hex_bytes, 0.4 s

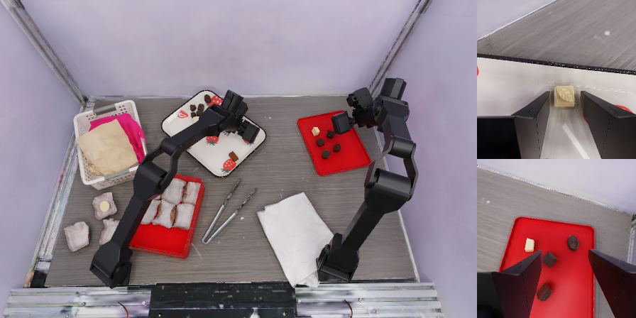R 367 788 593, -20 78 59, 93 -4 37, 50. L 7 900 641, 36 78 51, 82 1 -58, 33. Camera 920, 0 88 48, 100 0 0

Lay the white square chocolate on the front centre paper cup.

8008008008008008006BD7F280080B800800800DD2
